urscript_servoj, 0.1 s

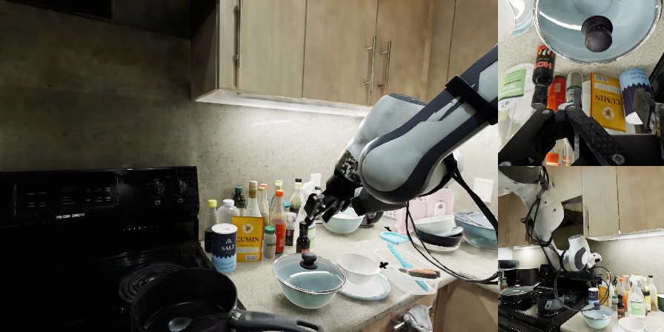R joints -3 0 6 -136 -3 173 6, 635 30 238, 58 1 -82, -2 100 0, 56. Camera 175 467 442, 89 -45 -11, -45 -89 3
servoj([-0.0548, 0.0017, 0.0975, -2.3821, -0.0607, 3.0185, 0.1015])
rq_move(93)

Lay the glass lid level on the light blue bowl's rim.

servoj([-0.0703, 0.0031, 0.1174, -2.3917, 0.0202, 3.0022, 0.0128])
